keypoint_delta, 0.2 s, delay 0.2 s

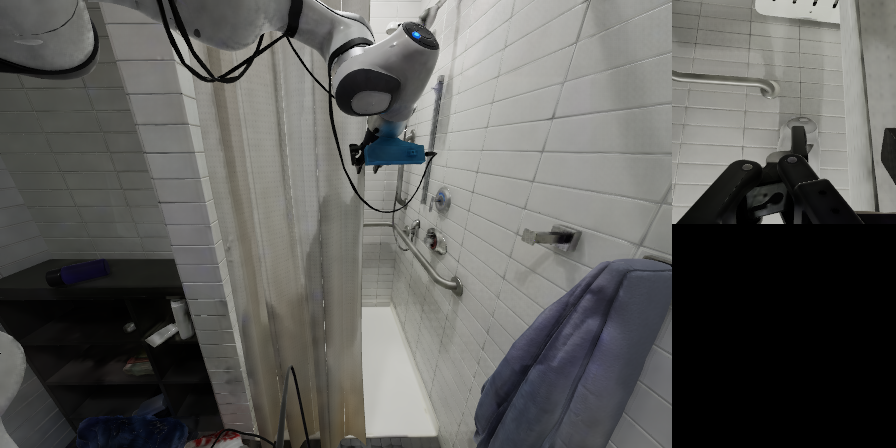R 94 60 659, -12 67 73, -99 0 -16, 48. Camera 945, 0 34 94, 100 0 0

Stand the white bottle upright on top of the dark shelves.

R498499499496500499505500501
